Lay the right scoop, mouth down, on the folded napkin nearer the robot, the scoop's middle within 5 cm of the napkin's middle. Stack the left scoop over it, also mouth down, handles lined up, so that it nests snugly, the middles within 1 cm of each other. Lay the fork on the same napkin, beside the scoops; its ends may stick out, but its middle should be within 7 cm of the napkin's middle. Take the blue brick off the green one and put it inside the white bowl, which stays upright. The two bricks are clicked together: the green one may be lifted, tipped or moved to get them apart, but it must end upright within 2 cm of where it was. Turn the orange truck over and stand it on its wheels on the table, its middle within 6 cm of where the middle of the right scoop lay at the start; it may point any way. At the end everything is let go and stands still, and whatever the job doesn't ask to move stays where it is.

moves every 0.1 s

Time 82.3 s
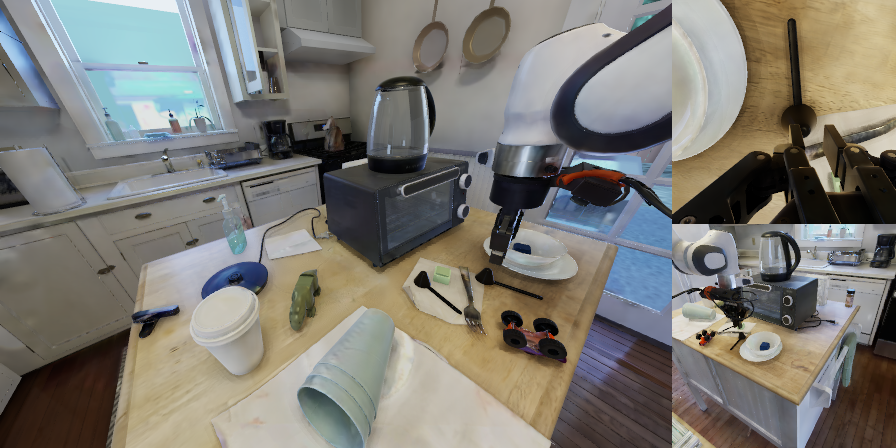C528 R580571337502600498432500427021e625426267

R519495499503490503500e509494487
R508497499503494502500e505496491
R501498501503497502500
R498499502503498502500
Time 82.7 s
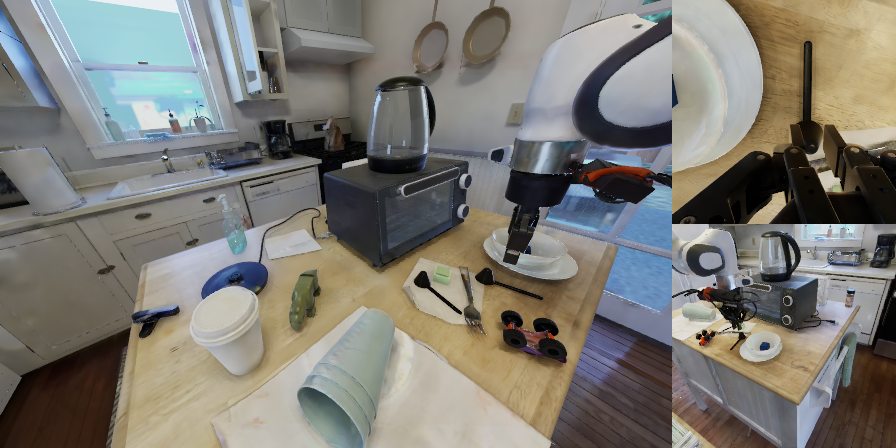C528 R584570336501600498436499423021e627425264

R497500504502499501500
R498500504
R498500505
R498500505
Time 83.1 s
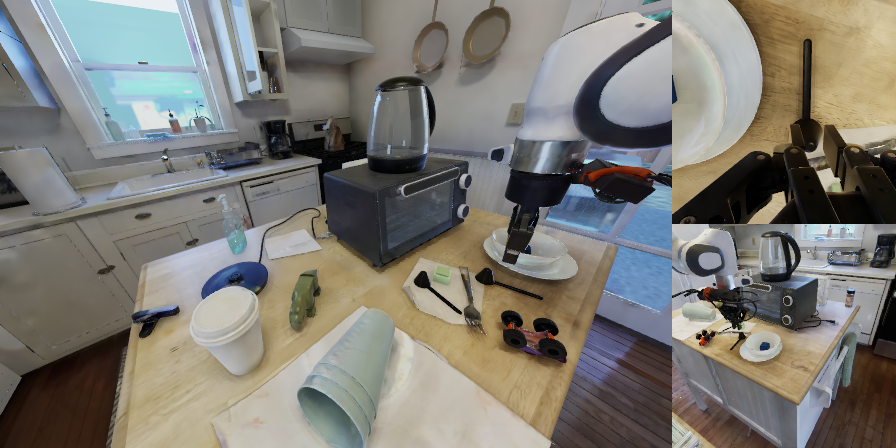C528 R583570336501600499436499423021e627425264

R499501503
R500501502
hold
hold
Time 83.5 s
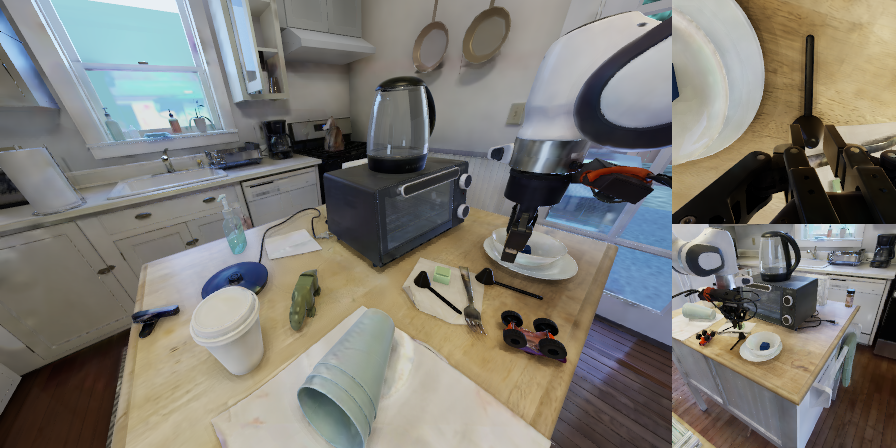C528 R583570337500600500437500423021e627425264

R501506495500499500500
R502510490
R502521490
R501527492500499500500
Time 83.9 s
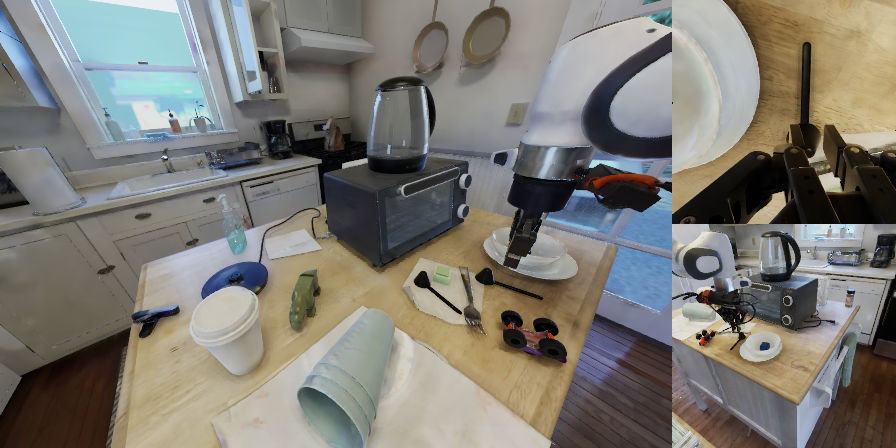C528 R584572335500600500437500422021e626425264

R500530496
R499529499
R499526501
R498522502
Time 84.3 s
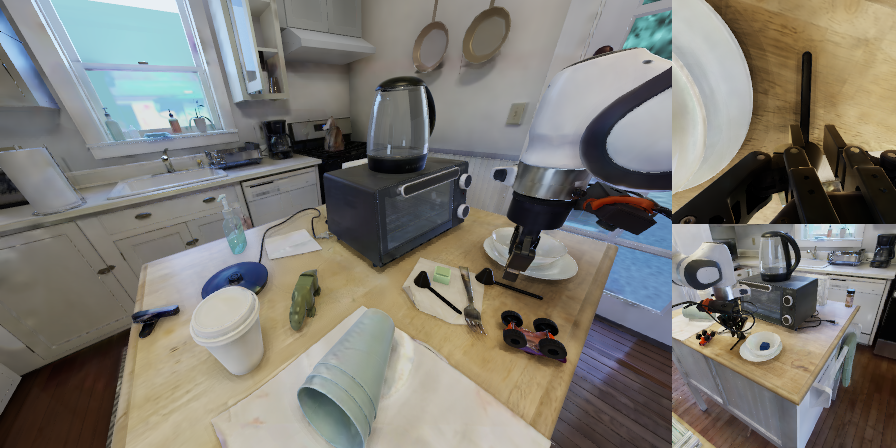C528 R584579333500600500437500422021e624427268

R498518502
R498515503
R498514503
R498514503
